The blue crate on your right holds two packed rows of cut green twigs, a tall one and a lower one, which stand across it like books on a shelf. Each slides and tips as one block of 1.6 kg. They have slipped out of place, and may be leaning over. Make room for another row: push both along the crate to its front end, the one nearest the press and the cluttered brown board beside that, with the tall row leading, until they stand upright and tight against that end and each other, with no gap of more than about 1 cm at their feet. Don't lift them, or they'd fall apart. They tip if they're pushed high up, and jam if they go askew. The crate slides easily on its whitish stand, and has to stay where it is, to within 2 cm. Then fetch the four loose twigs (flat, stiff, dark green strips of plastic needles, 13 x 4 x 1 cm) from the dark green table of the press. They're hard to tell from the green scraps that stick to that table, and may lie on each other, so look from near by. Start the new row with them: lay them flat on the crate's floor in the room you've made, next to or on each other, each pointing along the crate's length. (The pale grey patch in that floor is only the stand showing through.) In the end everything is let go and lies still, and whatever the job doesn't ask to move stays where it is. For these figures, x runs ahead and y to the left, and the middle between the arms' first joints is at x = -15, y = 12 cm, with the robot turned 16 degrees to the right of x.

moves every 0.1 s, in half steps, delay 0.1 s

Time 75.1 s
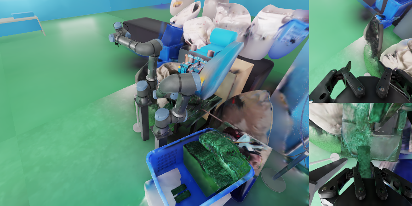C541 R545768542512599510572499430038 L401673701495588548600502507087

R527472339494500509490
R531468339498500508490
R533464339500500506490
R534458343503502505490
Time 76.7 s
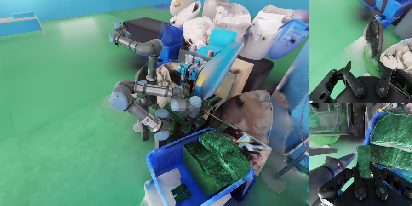C541 R568734438506599511563505422038 L401673701495588548600502507087

R506476334499514496490
R493500336500516494490
R482518338500514494490
R469552348500514492490
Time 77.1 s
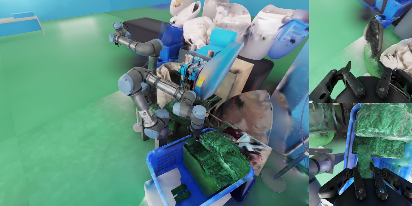C541 R568731408510599510555503417038 L401673701495588548600502507087

R465570356500514492490
R458602379503514490490
R455620397505512491490
R456640424505508489490
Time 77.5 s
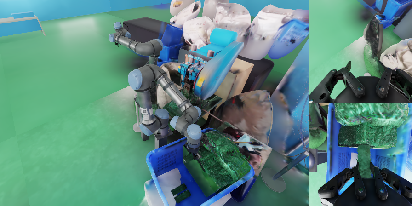C541 R561748381517598509547500412038 L401673701495588548600502507087

R459650439505508489490
R463658461505506491490
R464662472506506491490
R471664486504504493490
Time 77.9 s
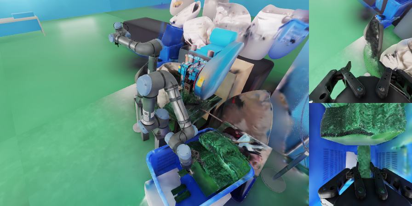C541 R554775371524596511544500410038 L401673701495588548600502507087

R475668493504504495490
R485668502
R488668505
R494668509
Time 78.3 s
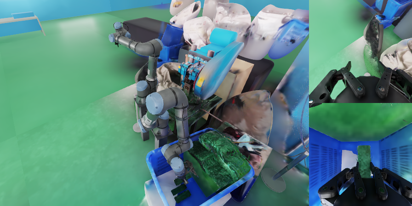C541 R551806370526596512542500409038 L401673701495588548600502507087

R495670509
R500658508
R500648508499500502490
R500620506
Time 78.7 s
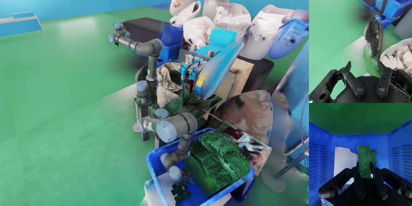C541 R550831372526596512542500409038 L401673701495588548600502507087

R501600504
R501564502
R499544502
R499520502
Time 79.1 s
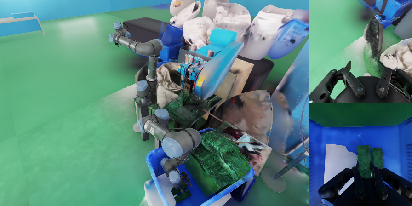C541 R550848372525596512542500409038 L401673701495588548600502507087

R500510500
hold
hold
hold
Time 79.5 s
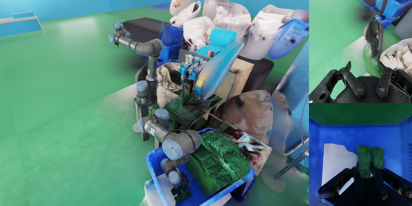C541 R550850372525596512542500409038 L401673701495588548600502507087

hold
R498508501
R498514501
R498518501
R500518500
R500516500
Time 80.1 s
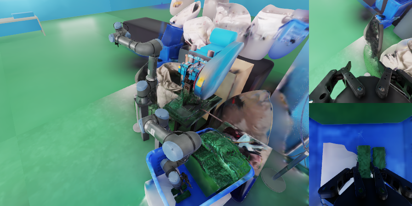C541 R550852372525596512542500409038 L401673701495588548600502507087

R501514498
R500510500
R500508500
R500504500500500500515
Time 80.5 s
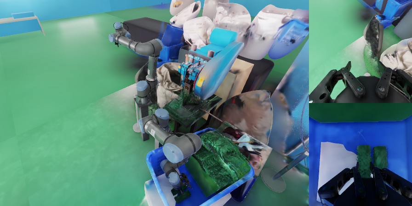C541 R550854372525596512542500409038 L401673701495588548600502507087

R501500498500500500515
R501500498500500500515
R500498500500500500509
hold
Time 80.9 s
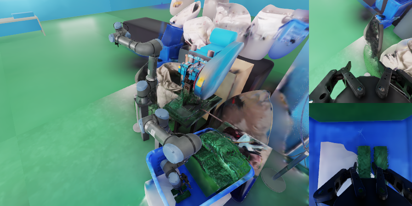C541 R550855372525596512542500409053 L401673701495588548600502507087

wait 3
R500482500
R500466500
R500422500
R500390500
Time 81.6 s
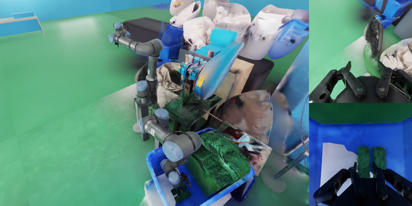C541 R550850372525596512542500409053 L401673701495588548600502507087

R500360500500500500507
R501358498500500500507
R501356498500500500512
R501358498500500500505
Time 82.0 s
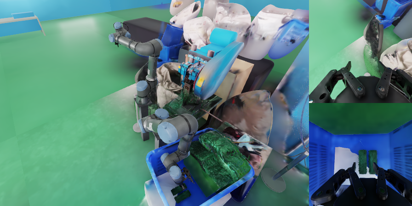C541 R550826372525596512542500409060 L401673701495588548600502507087

R500356500500500500510
R500354500500500500505
R500354500500502500510
R502356499500502500505
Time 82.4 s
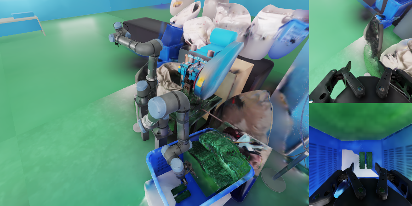C541 R550800372525596512542500409070 L401673701495588548600502507087

R502356499500500500510
R503354497500500500505
R502364499498500499509
R502372499
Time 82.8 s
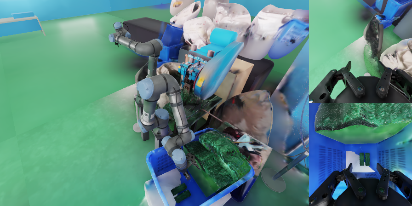C541 R551774372525596512542500409080 L401673701495588548600502507087

R502398499500500500507
R501412498
R501446498
R501462498
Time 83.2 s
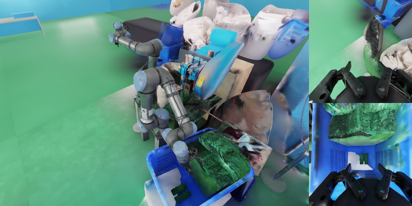C541 R551754372525596512541500409087 L401673701495588548600502507087

R501484498
R500492500
hold
hold
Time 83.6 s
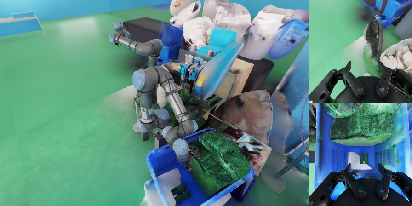C541 R551753372525596512541500409087 L401673701495588548600502507087

hold
R504518501
R505536504501500498500
R509584506504500493500
R512616509506500491500
R513646512509500490500
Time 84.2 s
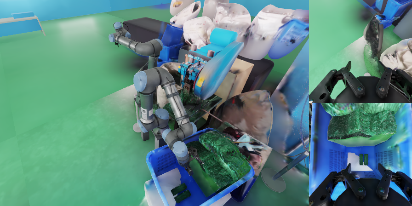C541 R552762372528595513541500409087 L401673701495588548600502507087

R515648512509500490500
R515654512509500488500
R515652512508500488500
R515652512507500489500
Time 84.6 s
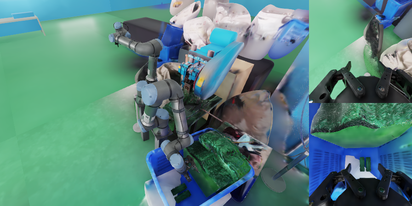C541 R555792374535592518541502409087 L401673701495588548600502507087

R517650515507500489500
R526648518509500490500
R536646520509500488500
R546620523512500480500
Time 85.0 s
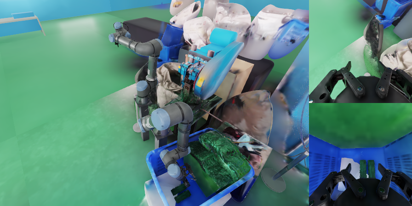C541 R559815377541589521542503409087 L401673701495588548600502507087

R547598525514500473500
R553576527515502469500
R557572528514502471500
R561566529514502471500
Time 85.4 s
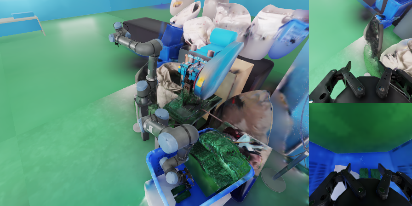C541 R568833381555579528542503409087 L401673701495588548600502507087

R561564529514500471500
R553554527511500474500
R546546523510500480500
R529530516508500488500
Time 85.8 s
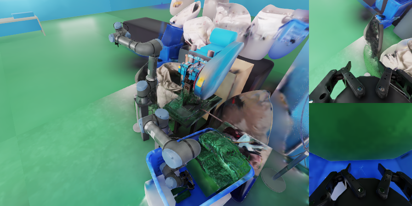C541 R579844386569565534542503409087 L401673701495588548600502507087

R520522510506500491500
R507508504
R503506503
hold
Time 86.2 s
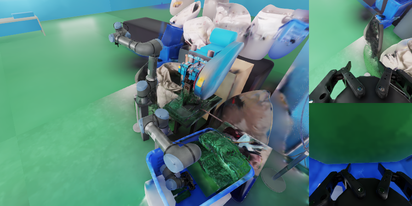C541 R581847387571561535542504409087 L401673701495588548600502507087

hold
R501502502
R505502504
R507502504
R507500504
R505500504
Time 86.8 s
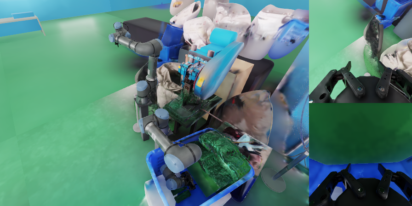C541 R582847388571561535542504409087 L401673701495588548600502507087

R505500504
R505502504
R505502504
R507502504
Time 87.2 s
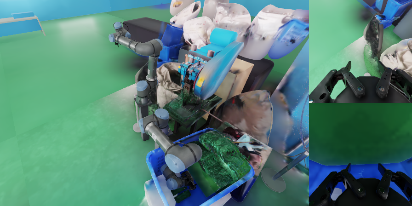C541 R583847388571561535542504409088 L401673701495588548600502507087

R507500504
R507500504
R507500504
R509500505
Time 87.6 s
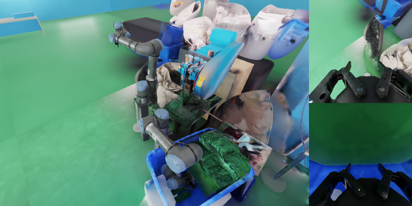C541 R584847388571561535542504409088 L401673701495588548600502507087

R500500500
R500500500
hold
hold
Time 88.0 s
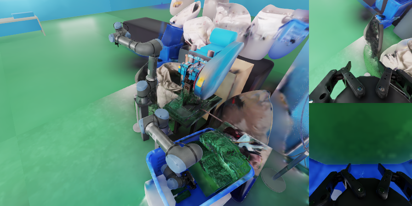C541 R584847389571561535542504409088 L401673701495588548600502507087

hold
hold
R491490495497500503500
R482482491495500509500
R454460477490500520500
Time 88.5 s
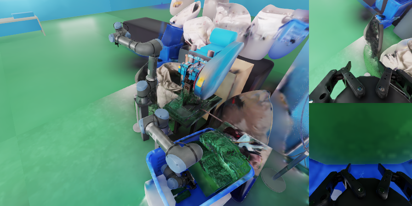C541 R583846389570562535542504409088 L401673701495588548600502507087

R436444468488500528500
R421428462485500531500
R419426462483498533500
R425418463482498535500
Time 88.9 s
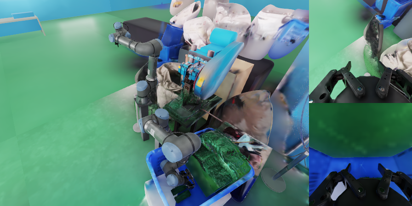C541 R572836383558575530541504409087 L401673701495588548600502507087

R431412465482498537500
R444390470486500527500
R451376474488500520500
R466360480492500512500
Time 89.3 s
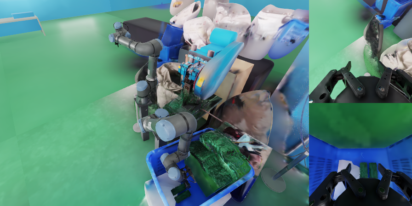C541 R559816377541589522541503409087 L401673701495588548600502507087

R475358485493500511500
R482356489493500511500
R482356489491500510500
R484356489492500512500
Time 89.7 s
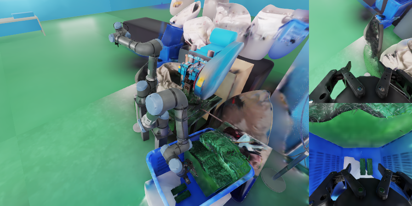C541 R555790375535592518541502409087 L401673701495588548600502507087

R484354489493500511500
R487364488493500511500
R486372490494500509500
R490396491494500509500
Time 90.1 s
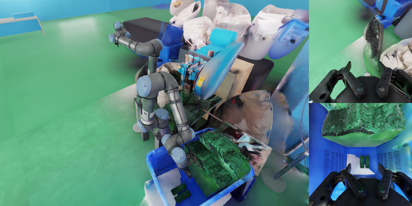C541 R553768373529595514541501409087 L401673701495588548600502507087

R491414494494498507500
R493446496
R495462496
R499484498
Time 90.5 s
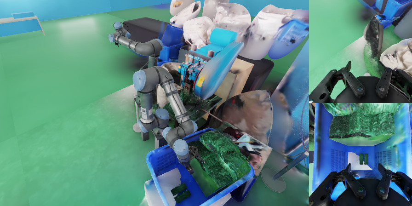C541 R551754372525596512542500409087 L401673701495588548600502507087

R499492498
hold
hold
hold
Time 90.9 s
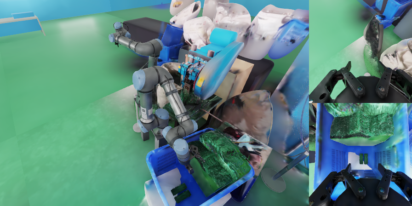C541 R551753372525596512542500409087 L401673701495588548600502507087

hold
hold
hold
hold
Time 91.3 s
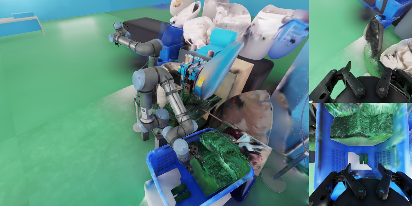C541 R551753372525596512542500409087 L401673701495588548600502507087

hold
hold
hold
hold
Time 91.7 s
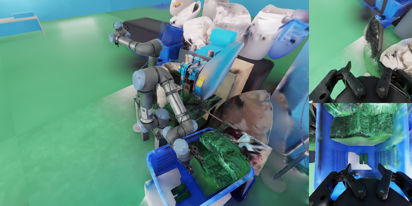C541 R551753372525596512542500409087 L401673701495588548600502507087

hold
hold
hold
hold
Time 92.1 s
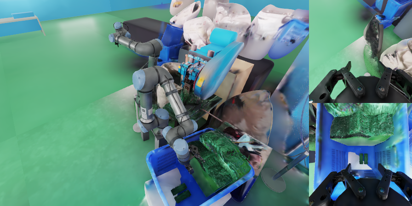C541 R551753372525596512542500409087 L401673701495588548600502507087

done
